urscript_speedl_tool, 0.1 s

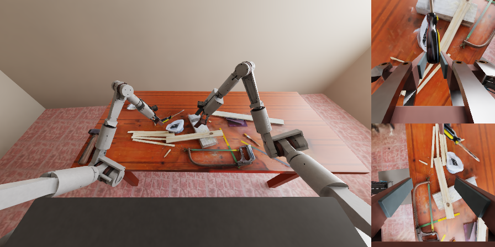R 53 498 436, -45 89 5, 11 0 99, 77. L -157 585 503, 38 91 18, 54 -6 -84, 25. Base. Camera 768, 0 77 64, 100 0 0

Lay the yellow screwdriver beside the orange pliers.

speedl(in_tool([0.000, 0.000, 0.000, 0.00, 0.00, 0.00]), a=5) # right
rq_move(0) # right
speedl(in_tool([-0.447, -0.358, -0.039, 0.65, -0.01, -1.73]), a=5) # left
rq_move(255) # left
set_base([0.000, 0.000, 0.00])
